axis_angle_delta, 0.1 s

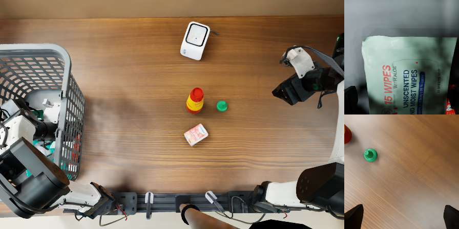R 331 -308 239, 33 26 -91, 60 -80 -1, 83. L 247 414 48, 22 -13 -97, -10 -99 11, 85. Camera 27 34 908, 31 0 -95, -1 -100 0

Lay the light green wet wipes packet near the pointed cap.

right position: 0.0 0.0 0.0
left position: 0.1 -0.1 0.1; rotation: -0.88 -0.45 0.14 0.6; gripper: 8.5
